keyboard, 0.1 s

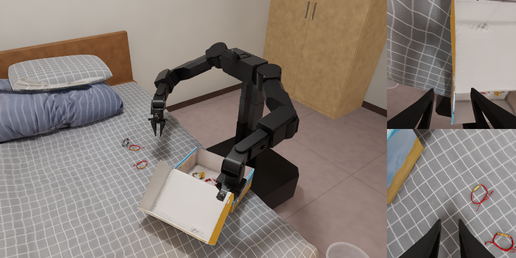R -196 922 1294, -2 85 -52, -100 0 3, 23. L 142 860 792, -1 100 7, -86 -5 50, 50. Camera 1097, 0 56 83, 100 0 0

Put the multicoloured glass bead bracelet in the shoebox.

R> a23 f5 w16 e3
